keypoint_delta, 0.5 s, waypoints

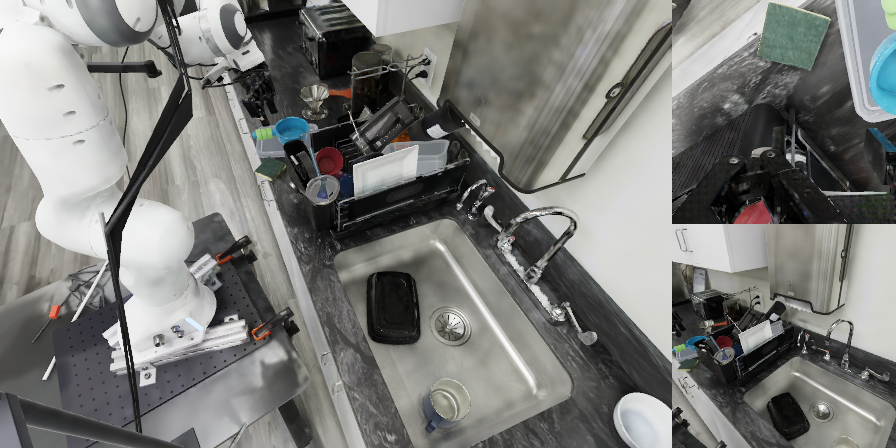R -194 645 876, 26 96 -11, 25 4 97, 60. Camera 841, 0 80 60, 100 0 0

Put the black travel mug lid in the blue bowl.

R526457430501481467566469422
